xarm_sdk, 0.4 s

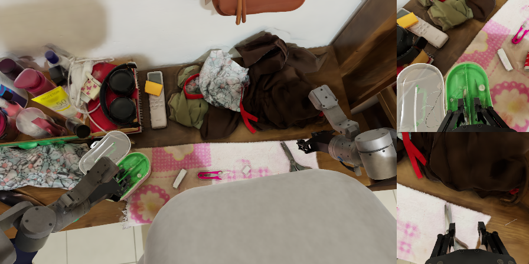R 264 -254 89, 34 12 -93, 32 -95 0, 36. L 228 233 80, 42 -54 -73, -78 -62 1, 17. Camera 118 54 896, 24 -3 -97, -12 -99 0
right.set_servo_cartesian([264.5, -254.0, 88.7, -179.9, -21.0, 18.8])
right.set_gripper_position(427)
left.set_servo_cartesian([227.5, 233.4, 79.6, 179.5, -43.2, -51.1])
left.set_gripper_position(194)

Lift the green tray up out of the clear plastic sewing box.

right.set_servo_cartesian([264.6, -253.7, 88.9, -179.9, -21.0, 18.8])
right.set_gripper_position(425)
left.set_servo_cartesian([227.1, 234.2, 76.7, 179.6, -43.1, -51.4])
left.set_gripper_position(158)
